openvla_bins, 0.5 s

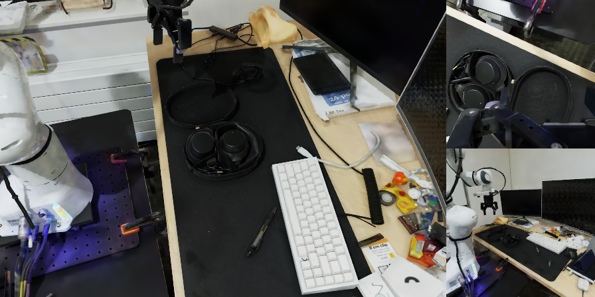R -129 -221 828, -14 74 66, -58 -60 55, 88. Camera 774, 0 -61 -80

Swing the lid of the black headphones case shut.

120 136 179 104 89 121 255
